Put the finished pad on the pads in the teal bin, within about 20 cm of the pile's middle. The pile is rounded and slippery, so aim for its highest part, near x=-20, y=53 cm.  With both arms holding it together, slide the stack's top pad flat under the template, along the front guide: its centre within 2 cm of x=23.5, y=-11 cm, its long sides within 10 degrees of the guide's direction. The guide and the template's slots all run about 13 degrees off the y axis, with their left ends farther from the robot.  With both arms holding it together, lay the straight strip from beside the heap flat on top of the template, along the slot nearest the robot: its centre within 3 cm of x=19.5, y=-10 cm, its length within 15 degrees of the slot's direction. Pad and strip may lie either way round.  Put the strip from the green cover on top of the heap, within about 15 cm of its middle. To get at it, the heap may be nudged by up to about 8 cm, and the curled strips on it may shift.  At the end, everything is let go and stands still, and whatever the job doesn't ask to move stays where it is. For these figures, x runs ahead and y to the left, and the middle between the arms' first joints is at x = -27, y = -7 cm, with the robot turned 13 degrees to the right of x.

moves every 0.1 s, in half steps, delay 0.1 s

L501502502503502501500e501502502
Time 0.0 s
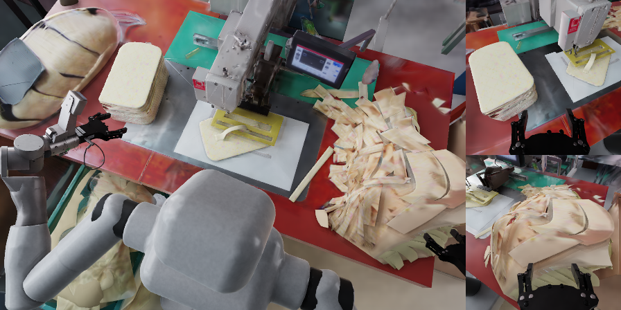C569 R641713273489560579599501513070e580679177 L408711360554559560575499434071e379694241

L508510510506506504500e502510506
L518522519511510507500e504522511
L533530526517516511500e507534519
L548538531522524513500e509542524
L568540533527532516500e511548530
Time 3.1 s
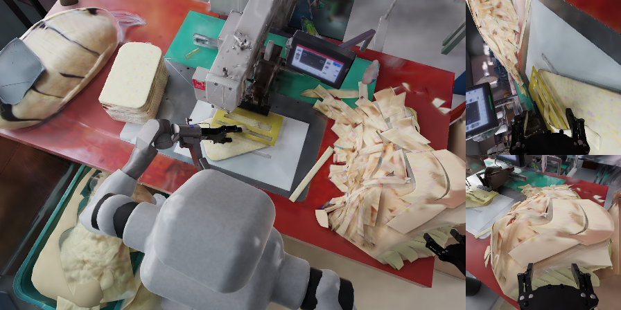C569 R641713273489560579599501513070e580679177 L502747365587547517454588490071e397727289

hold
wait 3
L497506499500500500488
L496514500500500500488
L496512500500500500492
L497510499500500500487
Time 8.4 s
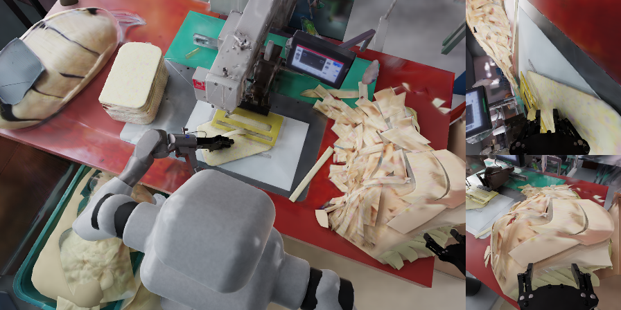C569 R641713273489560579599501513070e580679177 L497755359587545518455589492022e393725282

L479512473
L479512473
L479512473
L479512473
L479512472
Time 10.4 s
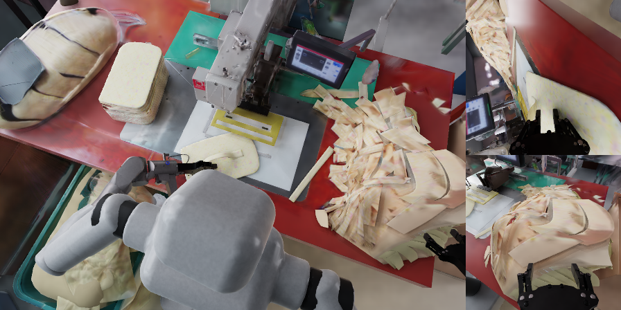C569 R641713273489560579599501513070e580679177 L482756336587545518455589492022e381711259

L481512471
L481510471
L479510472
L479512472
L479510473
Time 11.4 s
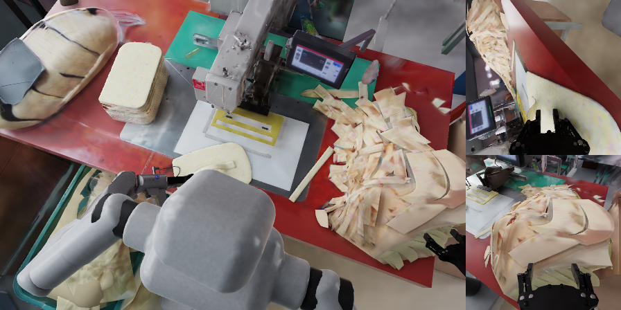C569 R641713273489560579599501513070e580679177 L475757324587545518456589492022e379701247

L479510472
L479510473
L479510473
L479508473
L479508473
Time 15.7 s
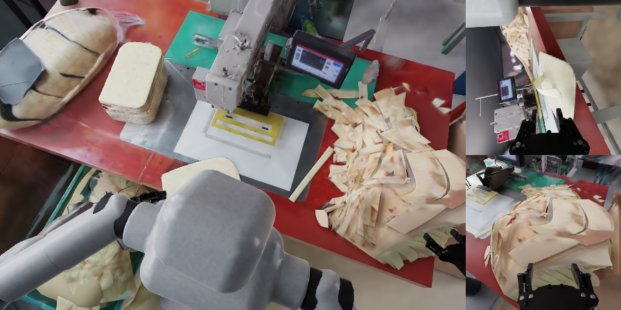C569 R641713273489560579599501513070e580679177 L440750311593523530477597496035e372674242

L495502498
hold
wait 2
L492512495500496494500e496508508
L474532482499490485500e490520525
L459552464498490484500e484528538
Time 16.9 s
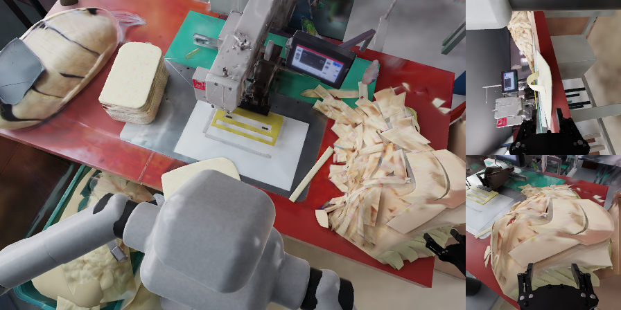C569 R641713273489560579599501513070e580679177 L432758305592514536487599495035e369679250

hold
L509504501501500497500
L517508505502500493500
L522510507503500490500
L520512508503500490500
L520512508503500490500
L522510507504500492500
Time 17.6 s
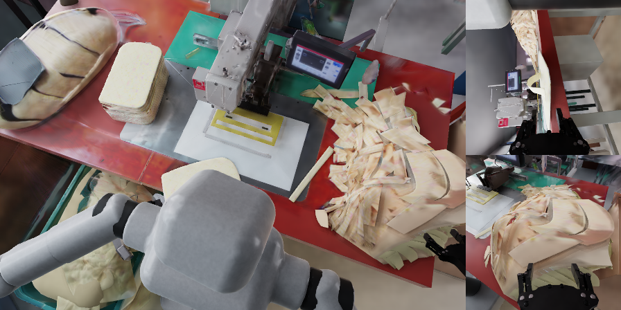C569 R641713273489560579599501513070e580679177 L436760306593507536494600497035e370685250

L524508508502500495494
L525506510501500497494
L524504508500500500488
L524502508500500500491
L517502505500500500495
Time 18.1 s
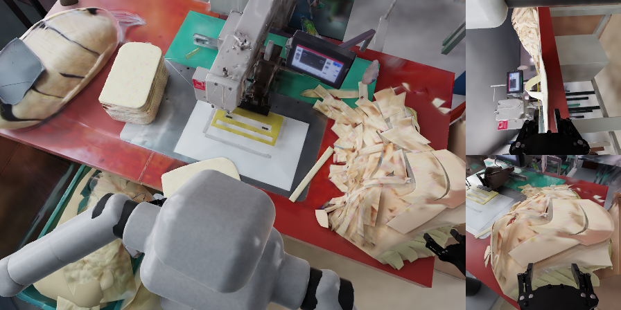C569 R641713273489560579599501513070e580679177 L442762308593504536496600499023e372690251

L510500503499500498477
L504500500500500500477
L500500500500500500488
hold
hold
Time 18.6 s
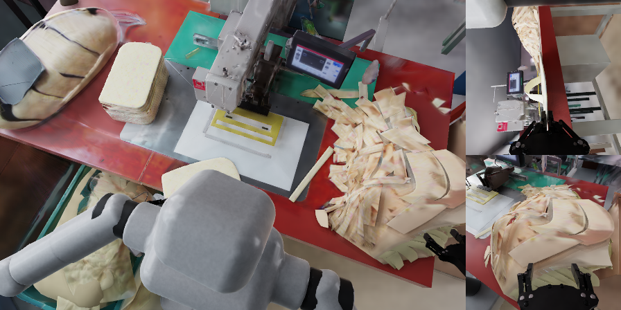C569 R641713273489560579599501513070e580679177 L443762309593503536497600499003e372690250

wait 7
L500492500
L500480500
L502474499
L502470499
L503470501
L503470501
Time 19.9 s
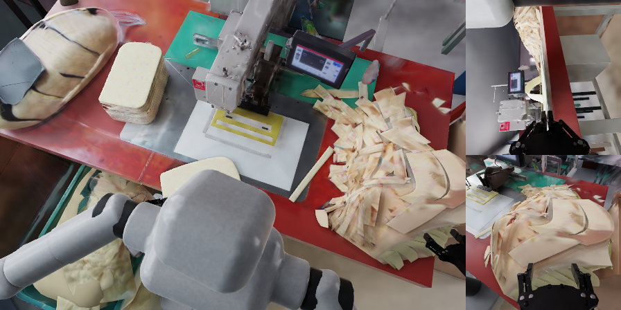C569 R641713273489560579599501513070e580679177 L443757308593504536496600498003e371686249

L503472501
L500472500
L500480500
L503490501
L503496501
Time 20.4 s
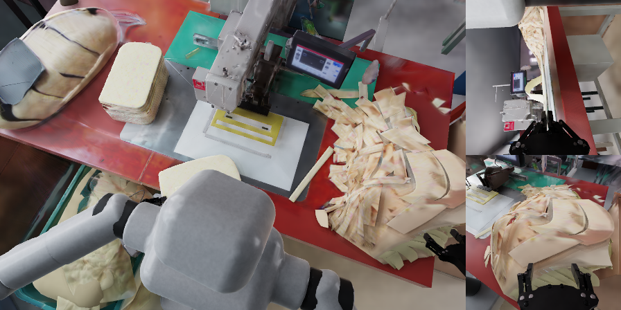C569 R641713273489560579599501513070e580679177 L443752308593504536496600498003e370682249

L503496501
L503496501
L503496501
L503496501
L501496502
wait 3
L485500510497492499498e505500490
L438502529488472496498e518500463
L374504545478448491498e539496428
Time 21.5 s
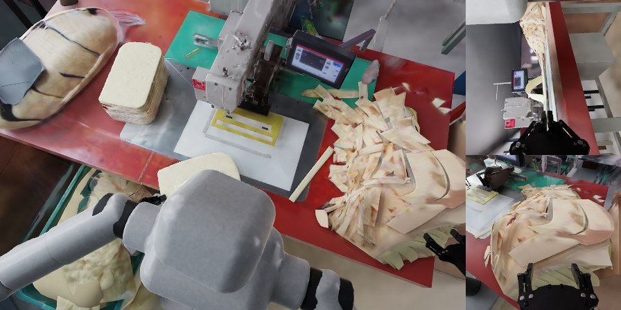C569 R641713273489560579599501513070e580679177 L439751312590503543499600495003e374681244

L305498538472424487498e560490403
L249480508475408484498e581482391
L215456456482400481498e596474392
L215430405491400482498e601470405
L252412366500412487498e599468423
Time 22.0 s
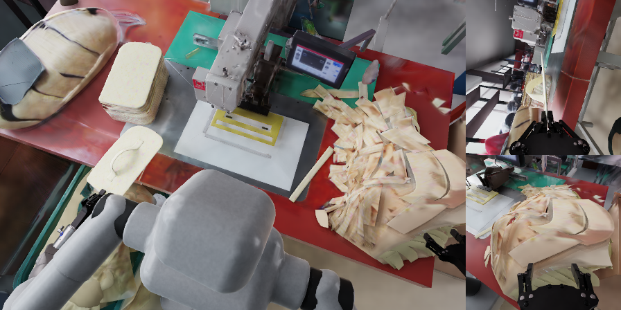C569 R641713273489560579599501513070e580679177 L377742309533502594528595488003e390678223

L314410360504430492498e584472443
L390436398506456498498e554482467
L457474454501482502498e523492487
L490496491
hold
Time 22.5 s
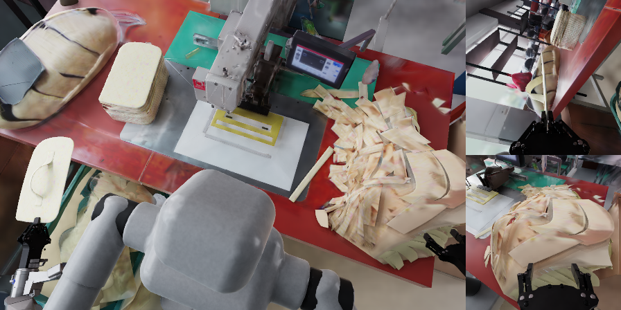C569 R641713273489560579599501513070e580679177 L351729289499499600533594501003e403674214

hold
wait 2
L499506496500498500498e500504500
L493524494503492501498e501516502
L488550490504480500498e500532504
L487580488504472500498e501544508
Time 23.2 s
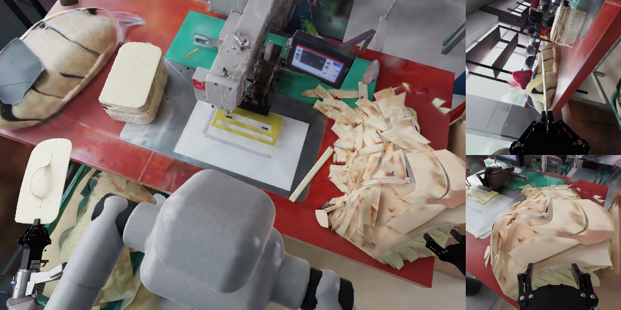C569 R641713273489560579599501513070e580679177 L349733288492497600532595505003e404677214

L494606483501468502498e502556512
L499626481496464501498e506564515
L509642479490462502498e507570519
L522656479482462503498e509572524
L537660480477466502498e510572528
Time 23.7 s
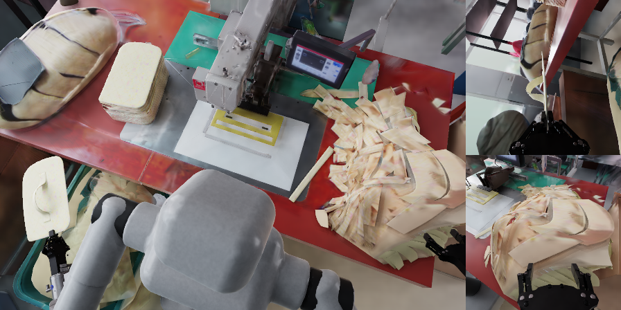C569 R641713273489560579599501513070e580679177 L347761282462501592525596510003e405690217

L551656481473470502498e512572532
L556646485472476504498e513568534
L560630489470484505498e511562536
L557610492472488504498e510552533
L549588495475492503498e508540527
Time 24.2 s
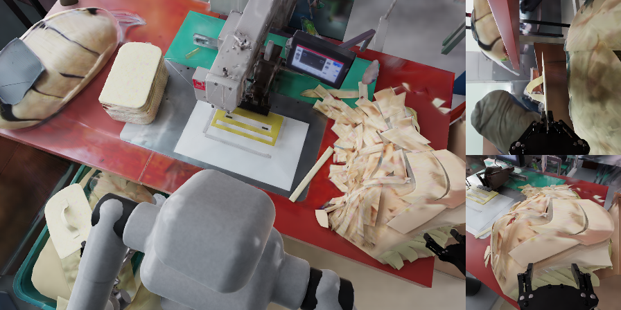C569 R641713273489560579599501513070e580679177 L359799276438521576519597488003e408707225

L540564500480496503498e506530521
L525536504488500502498e503516514
L512514504e502506506
L503504501
hold
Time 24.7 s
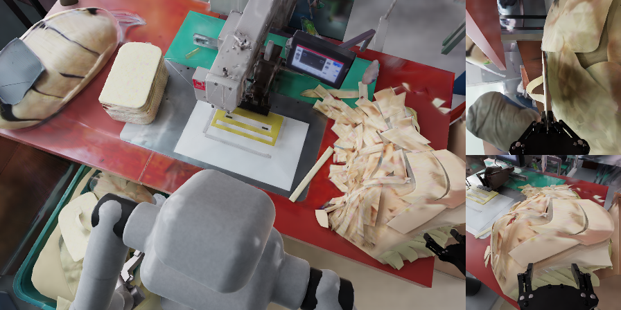C569 R641713273489560579599501513070e580679177 L364807275436527572518596480003e409712228

hold
hold
L501500502500500500528
L501500502500500500528
L501500502500500500521
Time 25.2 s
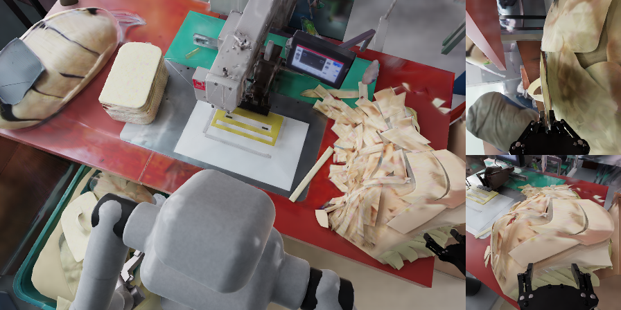C569 R641713273489560579599501513070e580679177 L365807275437527572518596479025e409712229

L500500500500500500505
hold
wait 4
L506498493500500500505
L512496487500500500505
L515494482500500500508
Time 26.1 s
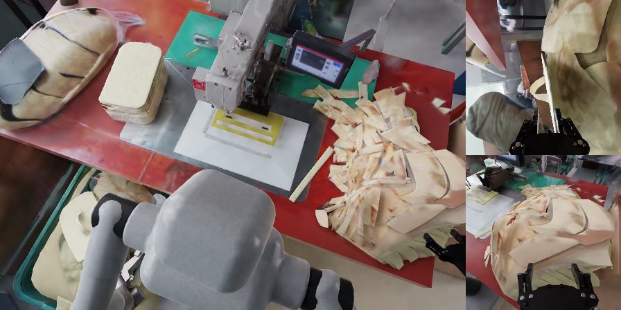C569 R641713273489560579599501513070e580679177 L366807275437527572518596480033e410712228

L515494482499500498506
L510496488
L508496488500500500506e519496487
L510494488500500500505e521496488
L504494482
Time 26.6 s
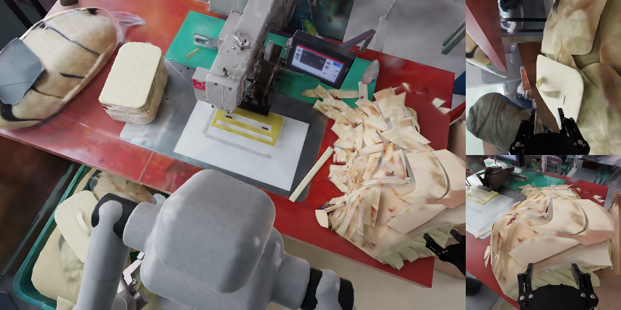C569 R641713273489560579599501513070e580679177 L369806272437528573519596480042e412710226

L505490485498500501496
L510488486
L511484483501500502492
L512484485500500500494
L512486485500500500490
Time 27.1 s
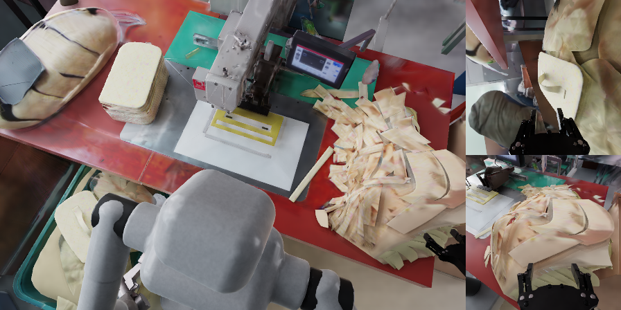C569 R641713273489560579599501513070e580679177 L371803269437527572518596480035e414708223

L513486482500500500493e513484484
L508492488e513490489
L499496492
hold
hold
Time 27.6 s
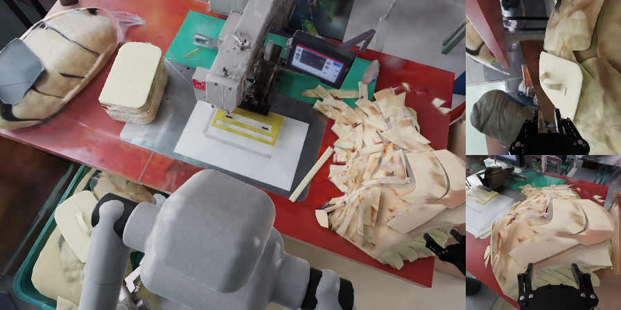C569 R641713273489560579599501513070e580679177 L373801266437527573518596480029e415705221

hold
L494498507e497496499
L477494525501500497500e490492497
L456486553503502497500e482484496
L436470581505504496500e473478495
L425454609505506496500e466470495
L423432633506512498500e460466496
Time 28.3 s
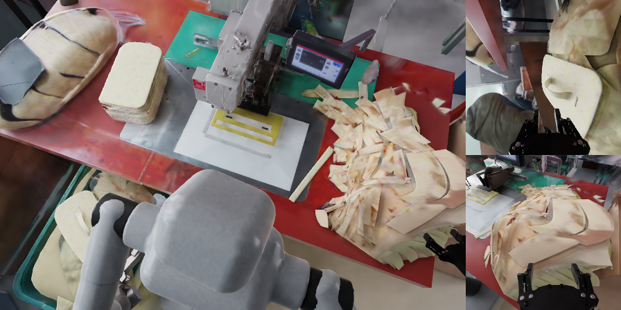C569 R641713273489560579599501513070e580679177 L362798282440530574522595480029e410701220

L429410652506518500500e457462499
L443392662507524502500e457460499
L463378665505528502500e458460501
L486372659502530506500e460458502
L510370648501532508500e463460505
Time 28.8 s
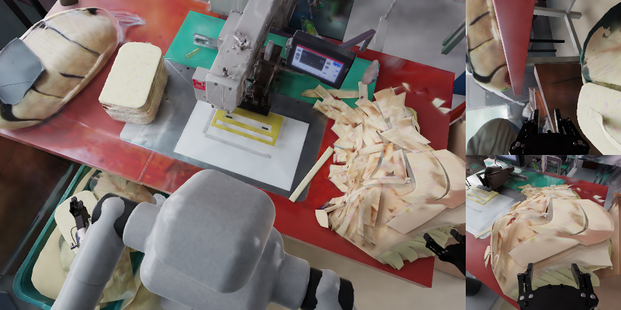C569 R641713273489560579599501513070e580679177 L351773321457529586518596477029e401692220

L526380627499530509500e468464506
L533398601497526510500e474468505
L533424573496520508500e481476505
L522452543498512505500e488486502
L509478518501506502500e494494502
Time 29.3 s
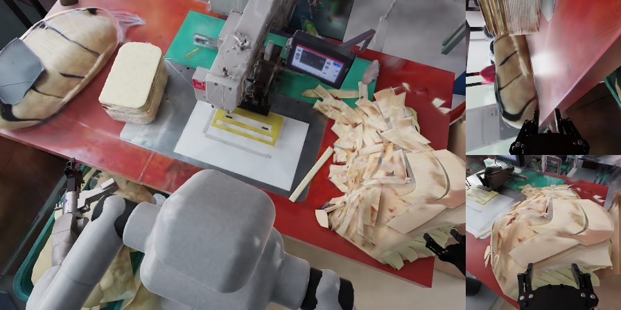C569 R641713273489560579599501513070e580679177 L357752343473529592508596472029e395685221

L501494504
hold
hold
hold
L498502507e495502504
L497504527496504500500e482506515
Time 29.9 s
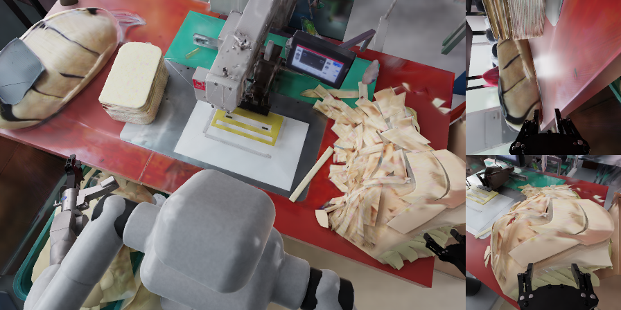C569 R641713273489560579599501513070e580679177 L358750345474529592507596472029e392685223

L495504555490510497500e464510530
L495494583488514496500e448512549
L499484607488518496500e438514563
L508472625486520497500e433514578
L518456634487522499500e432510592
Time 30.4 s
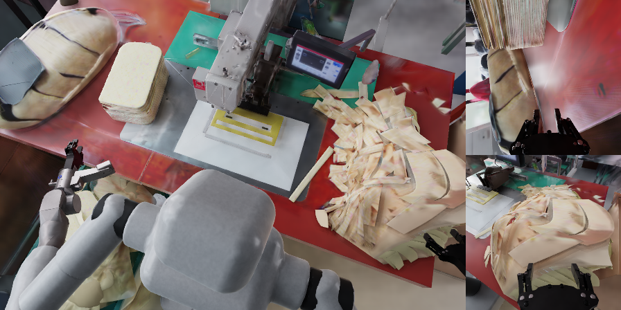C569 R641713273489560579599501513070e580679177 L357751366487542590507591458029e381687235

L533438639487526499500e435504601
L544426637487526500500e442500607
L552410628490526502500e452494605
L561406612490526502500e461488602
L561406595492524503500e470482592
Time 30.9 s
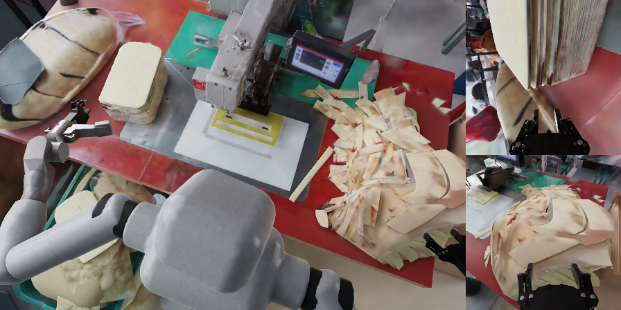C569 R641713273489560579599501513070e580679177 L369734397507555583497584445029e368687259

L557416573495520504500e479482576
L544434550497514503500e487486556
L528458530499510503500e494490534
L511482513e497496514
L501494504
